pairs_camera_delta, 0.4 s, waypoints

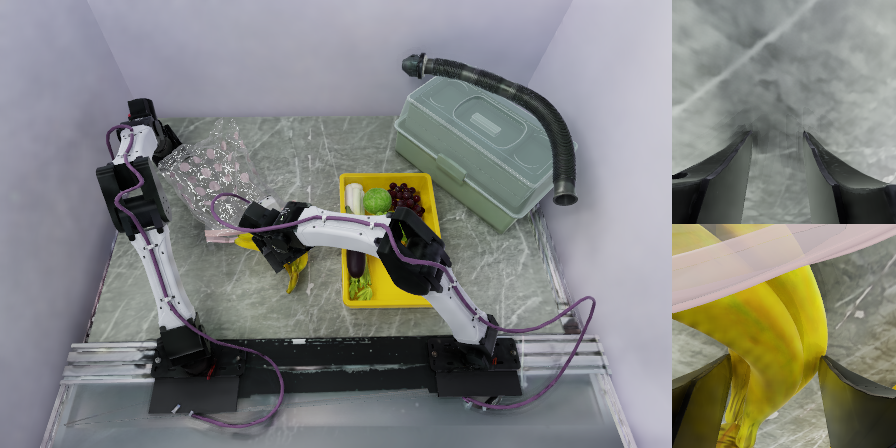R -107 77 1008, -13 12 98, 80 -58 18, 65. L -448 -174 1164, -9 2 100, 81 -58 9, 40. Camera 942, 1 -51 -86

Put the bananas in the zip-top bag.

R: position x=-22 y=-20 z=+7 rotation rx=+10.7 ry=-9.6 rz=+6.5 grip=-38 | L: position x=+3 y=-21 z=-22 rotation rx=+3.3 ry=-1.2 rz=+0.2 grip=+1
